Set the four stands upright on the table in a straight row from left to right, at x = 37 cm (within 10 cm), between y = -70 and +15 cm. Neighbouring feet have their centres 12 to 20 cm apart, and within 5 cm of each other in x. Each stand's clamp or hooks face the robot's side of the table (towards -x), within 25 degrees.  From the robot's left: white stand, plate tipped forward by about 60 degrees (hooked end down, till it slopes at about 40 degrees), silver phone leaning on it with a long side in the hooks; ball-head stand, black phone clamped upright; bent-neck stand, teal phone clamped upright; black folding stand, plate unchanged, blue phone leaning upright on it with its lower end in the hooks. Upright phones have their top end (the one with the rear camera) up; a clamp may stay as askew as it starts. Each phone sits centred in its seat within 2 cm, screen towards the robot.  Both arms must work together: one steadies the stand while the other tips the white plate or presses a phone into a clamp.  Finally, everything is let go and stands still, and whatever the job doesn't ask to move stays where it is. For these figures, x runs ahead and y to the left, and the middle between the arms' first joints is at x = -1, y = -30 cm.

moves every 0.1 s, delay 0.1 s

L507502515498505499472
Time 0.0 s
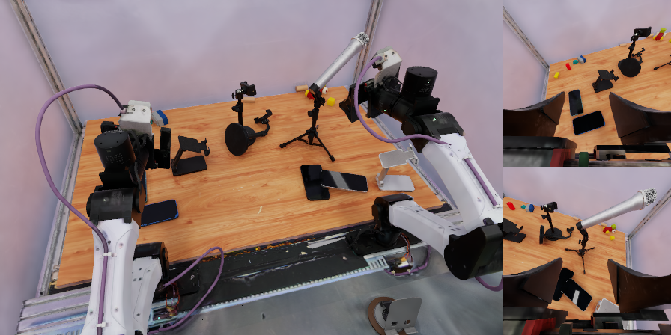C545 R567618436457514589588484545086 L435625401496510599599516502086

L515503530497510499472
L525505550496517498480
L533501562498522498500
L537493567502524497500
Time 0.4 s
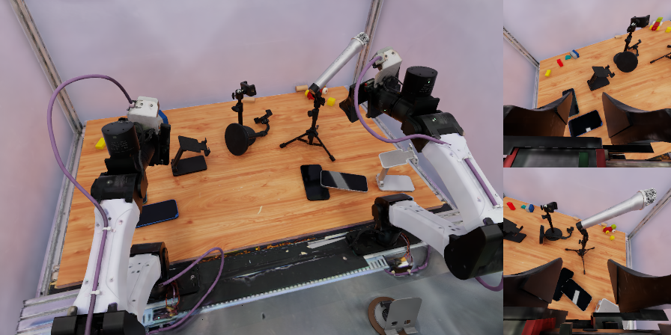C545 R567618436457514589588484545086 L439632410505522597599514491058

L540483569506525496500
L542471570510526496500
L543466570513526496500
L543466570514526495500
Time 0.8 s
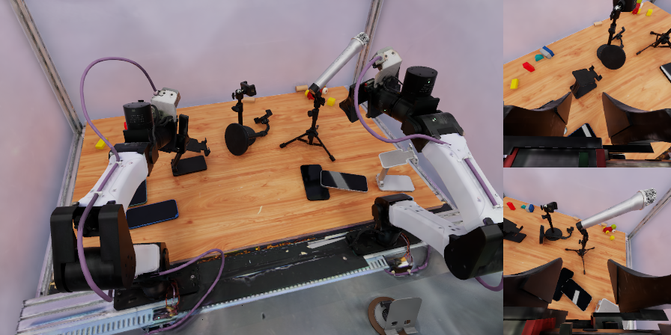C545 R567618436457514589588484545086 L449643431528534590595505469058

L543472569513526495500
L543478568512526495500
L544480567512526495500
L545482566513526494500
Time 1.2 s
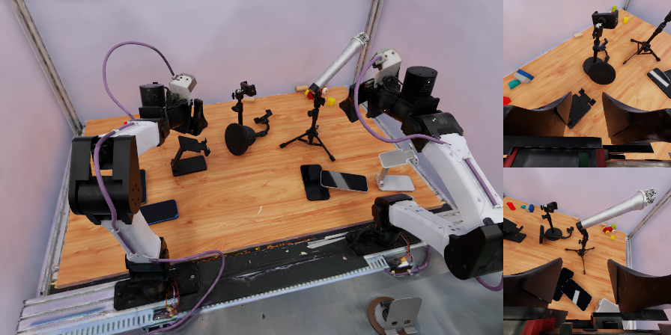C545 R567618436457514589588484545086 L462646454551532580584498446058

L545485564513526494500
L542486557512523494500
L539486550511521495500
L533482538511517496500
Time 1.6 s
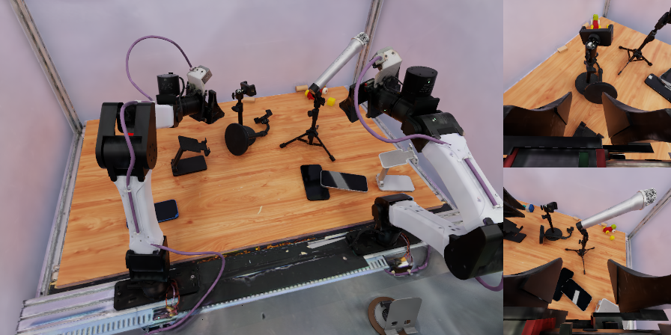C545 R567618436457514589588484545086 L474652473569526568571495430058

L528480530510513496500
L519478517509509497500
L511477509508506498500
L506476504507504498500
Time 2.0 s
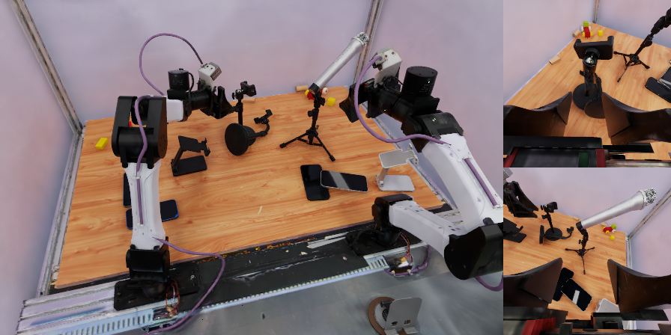C545 R567618436457514589588484545086 L481653479575523562564495424058

L504476504507503499500
L504476504507503499500
L503476505507502499500
L502479504506502499500
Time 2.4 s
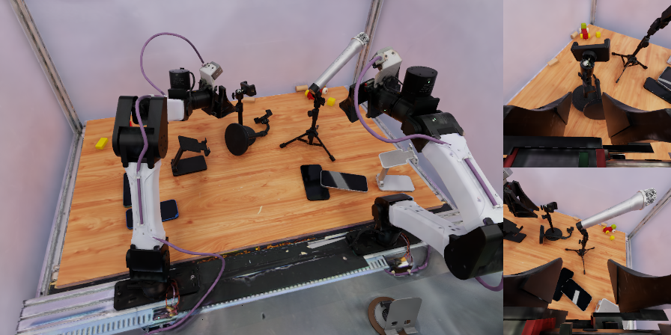C545 R567618436457514589588484545086 L482650480576521561563496422058

L502487502504501499500
L501493500
L501496499
L499498499
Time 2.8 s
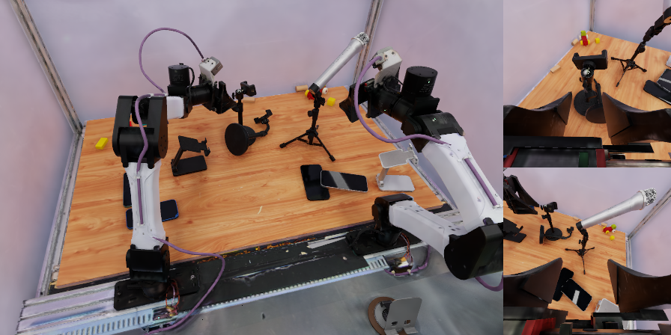C545 R567618436457514589588484545086 L482647481577518561562499422058

L499498500
L500498499
hold
hold
hold
L499498500
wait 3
L507498506
L513497511501500500500
L513498512
L514504514
L511517514497499501500
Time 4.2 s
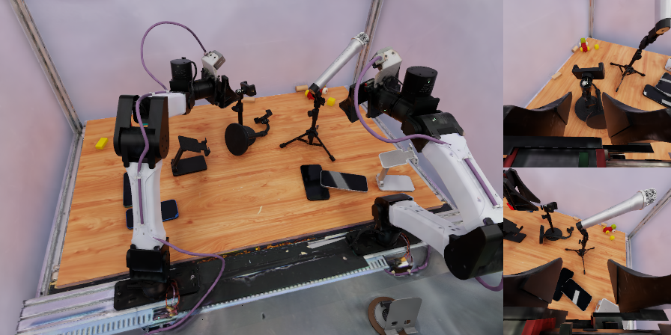C545 R567618436457514589588484545086 L486641482578514560561502421058

L507523514495499501500
L505526513494498501500
L503525512494498501500
L504523511494498501500
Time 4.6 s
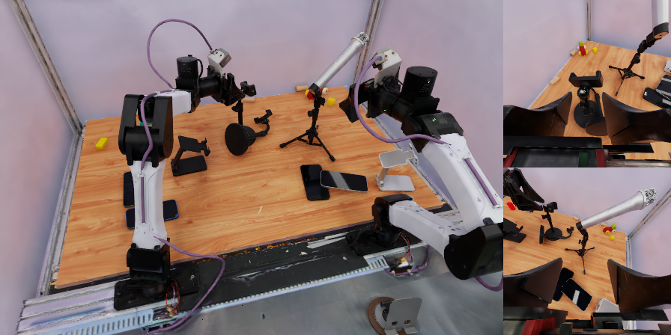C545 R567618436457514589588484545086 L489641484579513559560503420058

L504523512495498501500
L505524511494498501500
L506525511494498501500
L504525509494498501500
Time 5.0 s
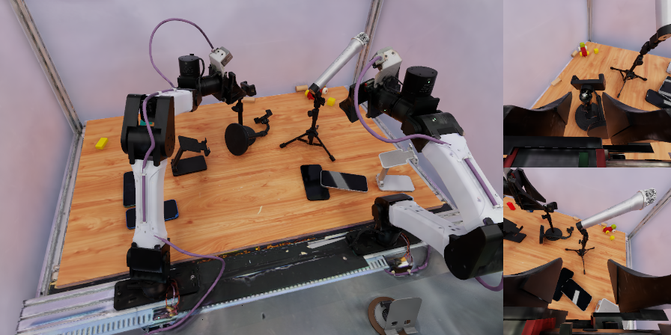C545 R567618436457514589588484545086 L491641486579513560560503420058

L501524507494498502500
L498524506494498502500
L498523506494498502500
L498523506495498501500
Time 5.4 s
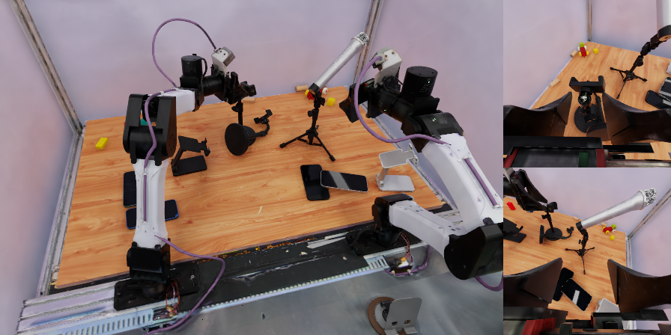C545 R567618436457514589588484545086 L492641486579513560560503420058

L498523506495498501500
L498522505495498501500
L499515503496499501500
L500505501
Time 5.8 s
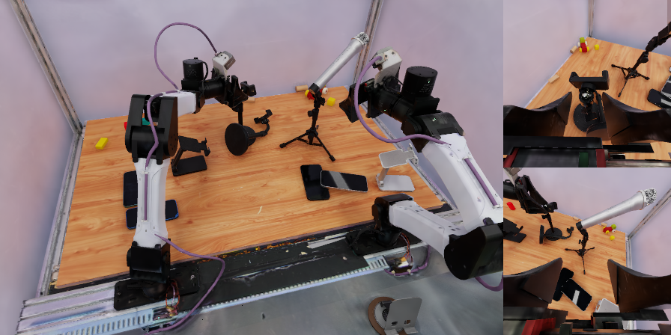C545 R567618436457514589588484545086 L492647488578517560561500421058

L500497500
L500494500
L500496500
L500496499
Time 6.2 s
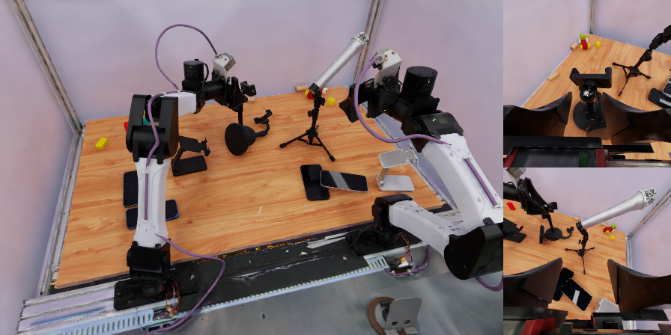C545 R567618436457514589588484545086 L491648488578518561562499421058

L501496499
L501497499
L501497499
L500497499
L500497500
L500497499
L501497499501500500460
L501497500501500500460
L500497500501500500460
L499497500501500500474
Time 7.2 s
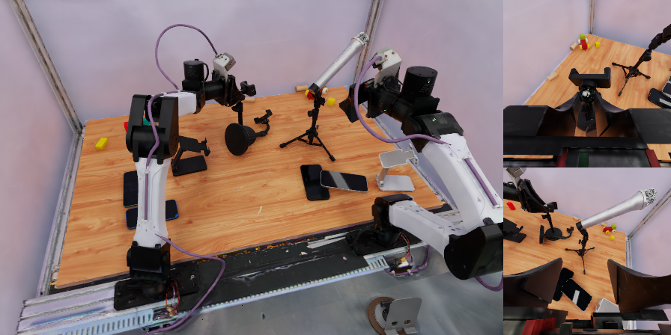C545 R567618436457514589588484545086 L492648488578518560561499421026

L499497500501500500474
L500497500501500500474
L500497500
L500497500
L500493501
L500488501
L498487509
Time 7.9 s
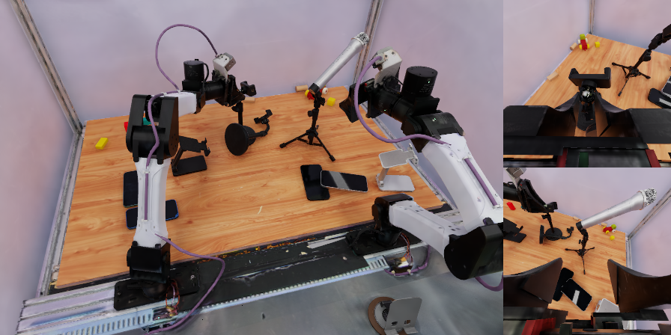C545 R567618436457514589588484545086 L492648488578518560561499421026

L496485517
L494482525
L493481530505500499490
L491471523505500499490
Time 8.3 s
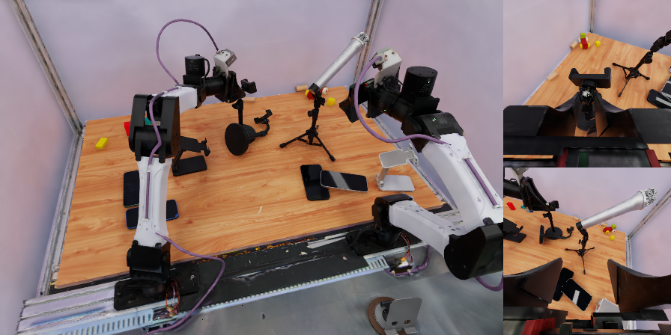C545 R567618436457514589588484545086 L492647492578521559561497421026

L490462515505500499490
L476453510506502500490
L464448510509504500490
L445455506508507501490
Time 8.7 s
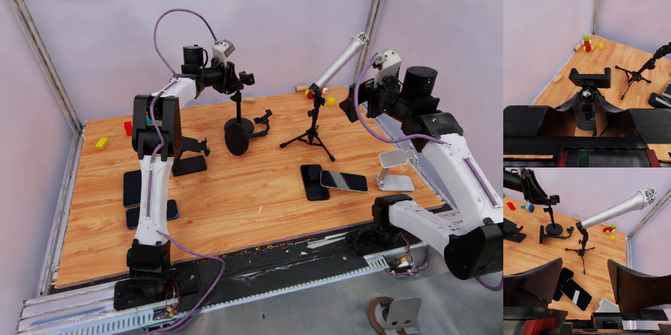C545 R567618436457514589588484545086 L489638496578521559561497421026

L431468500506508502490
L425486489502509502490
L428498479500511501490
L437507470499512500490
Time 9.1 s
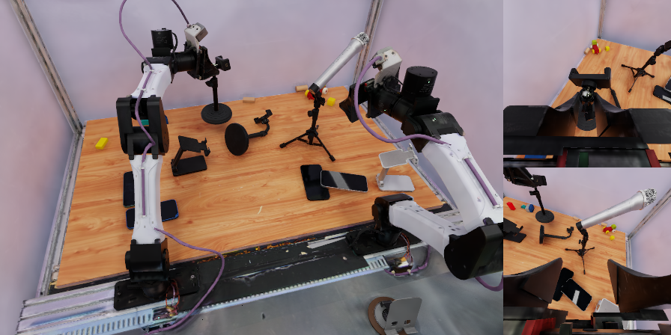C545 R567618436457514589588484545086 L464631497578521559561501420026

L444508464500514498490
L453510465502513497490
L459513465503513496490
L472517470503511496490
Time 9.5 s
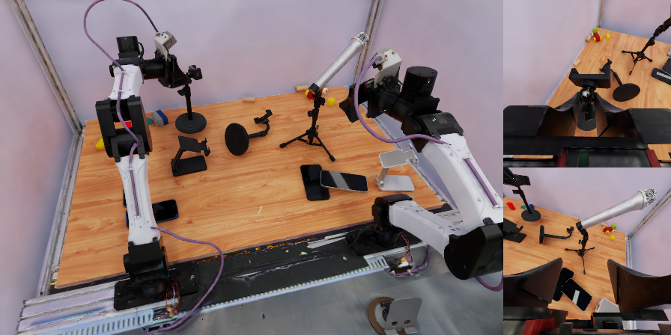C545 R567618436457514589588484545086 L444637490580523555557499418026

L484515473503510495490
L497512480504510495490
L505508484505509495490
L507497489508509496490
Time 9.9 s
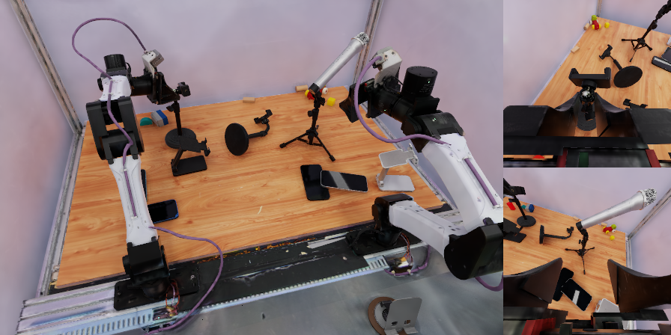C545 R567618436457514589588484545086 L439648486582524552555496416026

L506497490507507496490
L504500491504505497490
L503503492503504497490
L502503492501503498490
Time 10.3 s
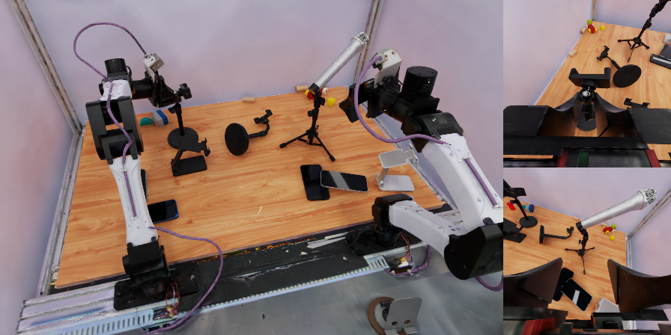C545 R567618436457514589588484545086 L440648485584520550551500414026

L502503493501503498490
L501503493
L501503493
L501503493
L501503493
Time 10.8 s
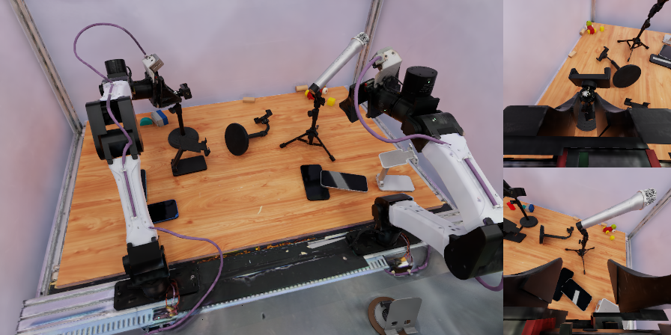C545 R567618436457514589588484545086 L440648485585519550551501414026

L501503494
L501503495
L501503496
L501503497497500498490
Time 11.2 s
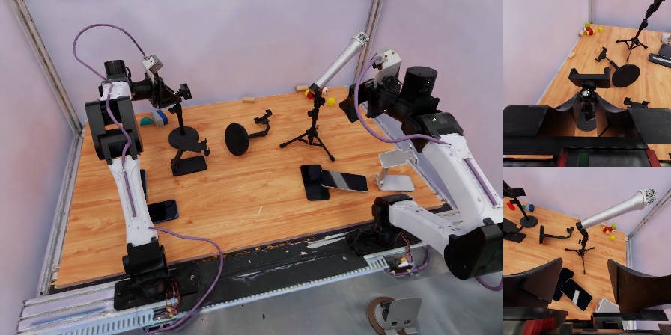C545 R567618436457514589588484545086 L440648484586517549549502413026

L501503498497500499490
L501503498497500499490
L501504498497500499490
L501503498497500499490
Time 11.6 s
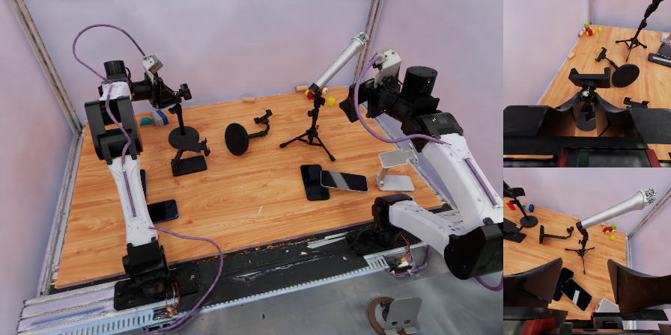C545 R567618436457514589588484545086 L440648484586517549549503413026

L501503498497500499490
L501503498497500499490
L500503499497499499490
L500503499497499499490
L500503500
L500503500
L499502501
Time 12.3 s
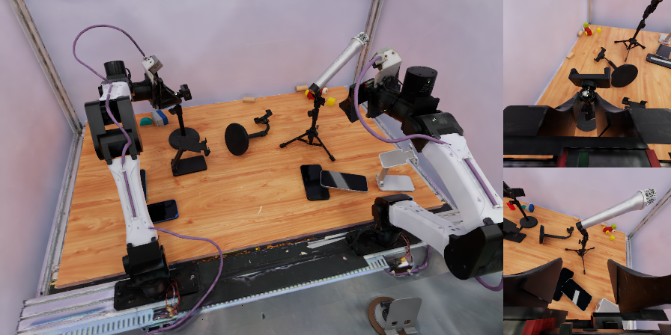C545 R567618436457514589588484545086 L440648483586517548549500413026

L499502501
L499502501
L499501501
L499501501
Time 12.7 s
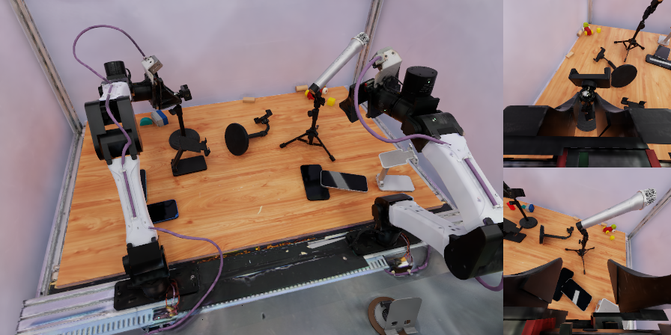C545 R567618436457514589588484545086 L440648483586517548549499413026

hold
hold
hold
hold
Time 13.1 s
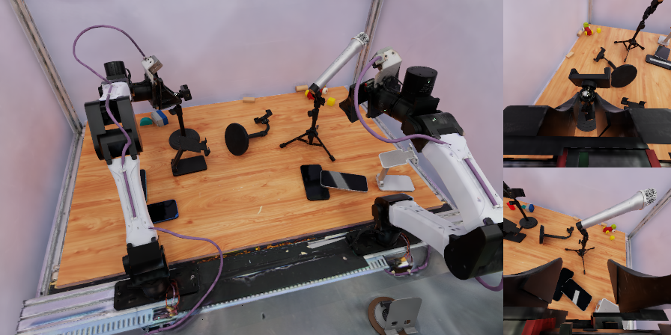C545 R567618436457514589588484545086 L440648483586517548549499413026

R494501505494501502460 L500501501500500501533
R488502510488503504460 L500501501500500501533
R480502515482505506470 L500501501500500500530
R476499517479508508500
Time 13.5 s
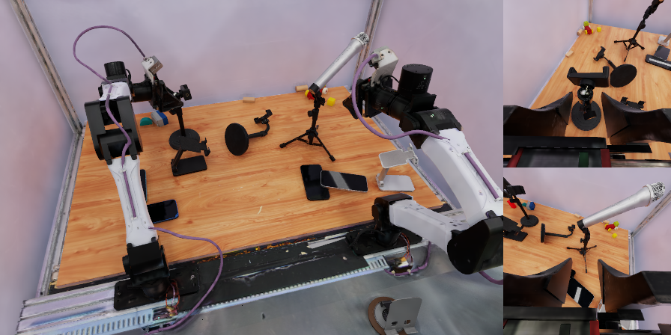C545 R564620438456520588588488546047 L440649483586518549550498413057

R475498517477511509500 L500498502
R475499516477513509500 L500498502
R474500515476515509500 L491496496
R472502514476515509500 L481494491
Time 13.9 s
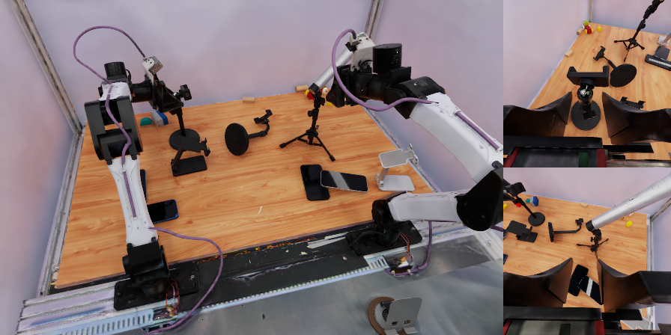C545 R554621444459538583590504543045 L440649483585518549550498413058

R470505513476516509500 L472492484
R468504511477516509500 L465489480
R466505510477516509500 L468487473497498497500
R464507509477517509500 L475491466491495494500
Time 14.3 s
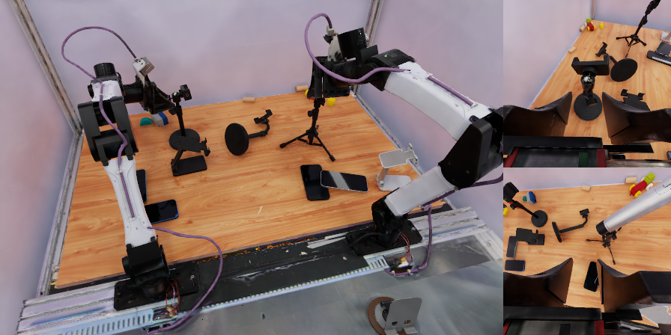C545 R542625450465556575594519530045 L432647480584520551552500414058

R463510509476517509500 L489498460484491491500
R461512507476517509500 L498492456481489490500
R460514506477517509500 L503483460483486491500
R459515505477518509500 L502479467486483493500
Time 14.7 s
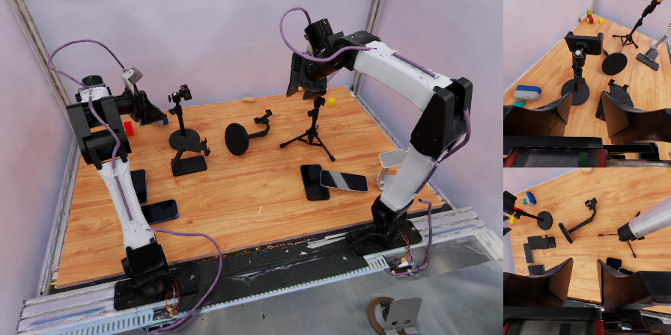C545 R527630456470572563594532509045 L429651466581523554559478422058

R459517503477518509500 L502487470486480492500
R458518503477518509500 L501493473485478491500
R460521502476518509500 L502496476486477490500
R460522500476517509500 L502497478487476489500
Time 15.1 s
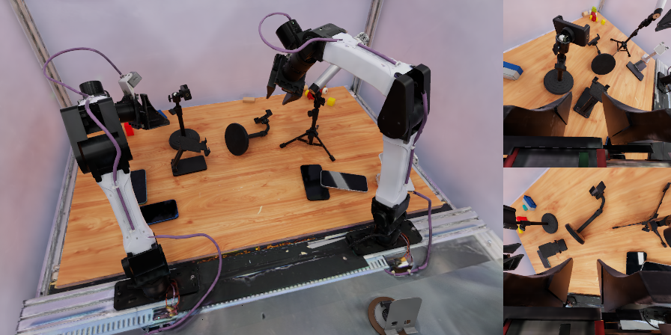C545 R515636460473580553592538490045 L432650455574527562567462436058

R467525501475517509500 L503498479489475489490
R472528501475517509500 L504498481491475488490
R480530503475517508500 L506500483493475487493
R486531506475517508500 L508501485494475487500
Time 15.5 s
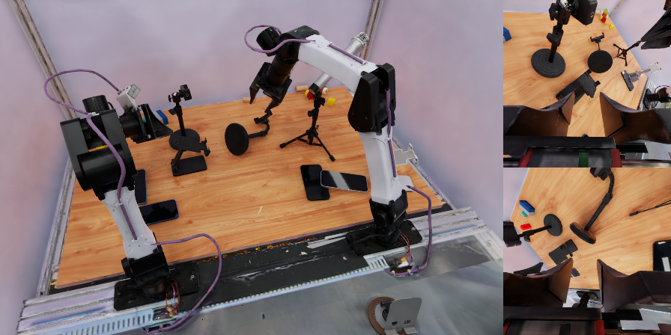C545 R503646463473589537585540465045 L436655443561531573574443463049

R491531509476517509500 L510503487495474486500
R496532512476518509500 L511503489496474486500
R497533512476518509500 L511505491498474485500
R494534513476518509500 L509506493500474484500
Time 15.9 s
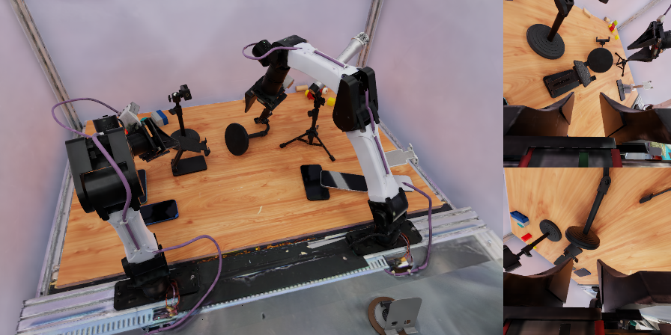C545 R501659469472593522574536444045 L441661435548533582571431486049

R490536510476516509500 L510507498501473483500
R489538508477516508500 L511507502502473483500
R490532503480513507500 L513504509504474483500
R491525500484510506500 L512501514506474483500
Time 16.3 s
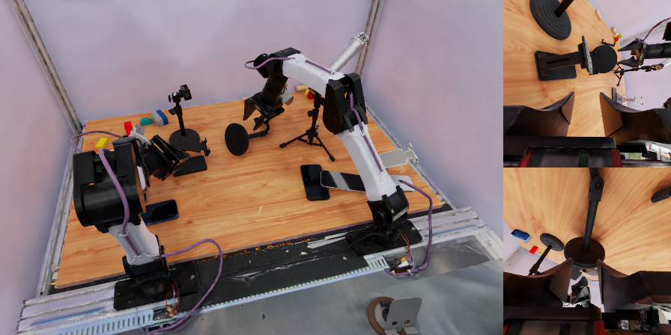C545 R498671473468594509564528429045 L448669430536533587561421505049

R493509499490507505500 L509497520507476485500
R494498500495505505500 L505497523507478487500
R497492501497503504500 L497491521507483491500
R498492501498502503500 L492487517508487495500
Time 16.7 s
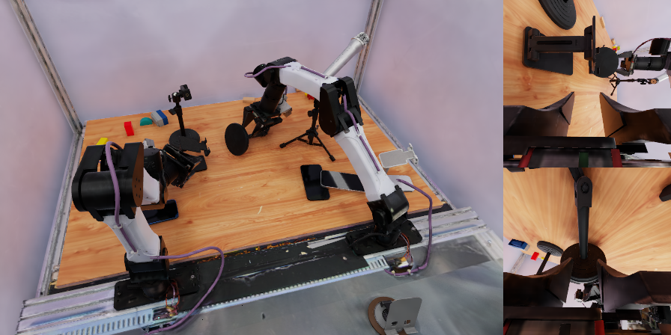C545 R497678472466594502559523423045 L455674431527532591549414515049

R500493500498502502500 L489484512508491497500
R500494500498502501500 L492487509506494499500
R501496499 L494492506505496499500
R502497499 L495493505504497500500
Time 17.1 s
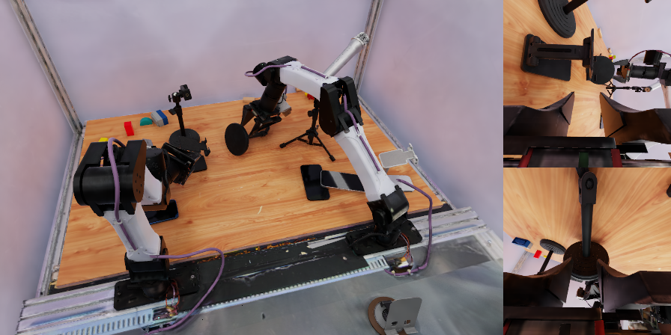C545 R496675473464593503557525422045 L454672434521528594545412516049

R502501498 L496494504503497500500
R503503497 L498497503
R502503498 L499499502
R501502499
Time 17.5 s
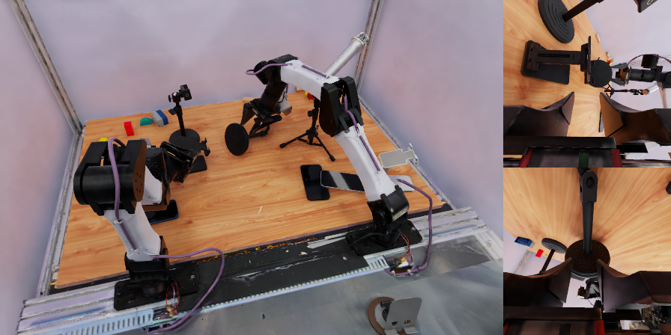C545 R496675473464593502557524421045 L453670435518525595545412515049

R500502499
hold
hold
hold
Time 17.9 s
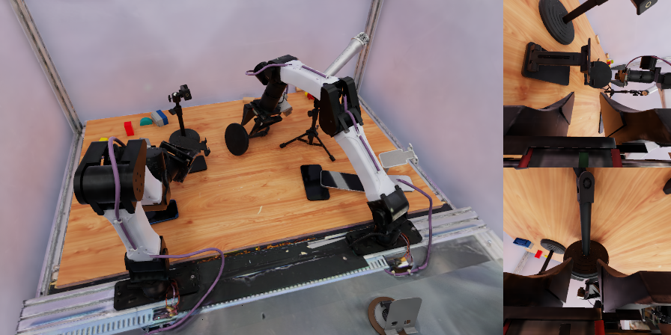C545 R496676473464593501557523421045 L452670435517525595545412515049

R497509501 L502502510501501500500
R495517501 L504503518
R494519500500500501500 L503501519
R494524499 L503491523504501500500
R493522500 L502483524507500500500
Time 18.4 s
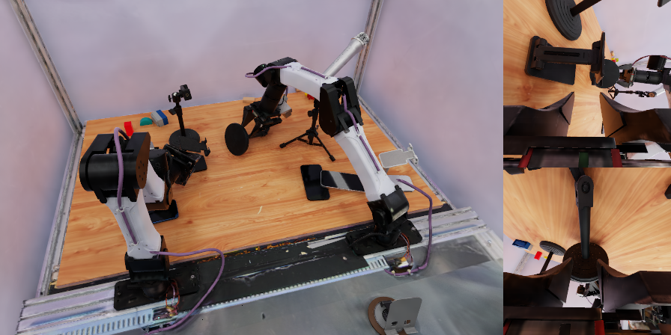C545 R496679473465593501556522420045 L454675438519529594545412518049

R492517501 L502485522506500500500
R492515501 L501489520505500500500
R493515499 L501490517504500500500
R494515498 L501489517505500500500
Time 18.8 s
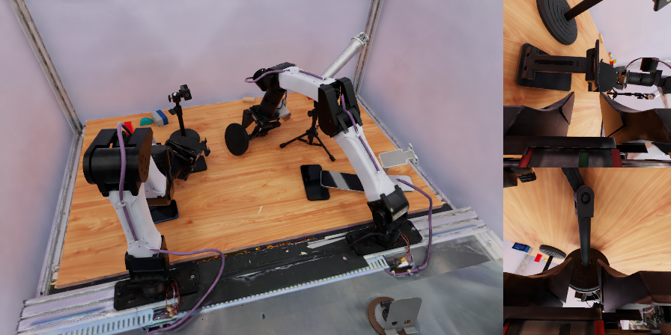C545 R495682474464593502556523420045 L454675442519527594545412516049

R493516497 L501489517504500500500
R493516497 L502489517504500500500
R492516496 L501489518504500500500
R493513495 L501490514504500500500
